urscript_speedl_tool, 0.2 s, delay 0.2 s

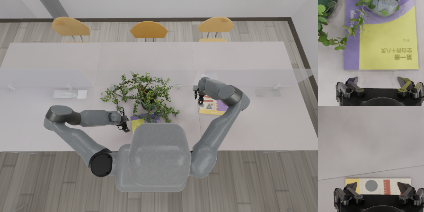R 352 1257 497, 11 99 -2, 12 0 99, 89. L -264 1317 289, 21 98 5, 19 1 -98, 89. Camera 1338, 0 94 33, 100 0 0

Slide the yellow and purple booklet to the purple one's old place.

speedl(in_tool([0.002, -0.002, 0.001, 0.00, 0.00, 0.00]), a=5) # right
rq_move(1) # right
speedl(in_tool([0.009, -0.003, 0.024, -0.04, 0.28, 0.00]), a=5) # left
rq_move(0) # left
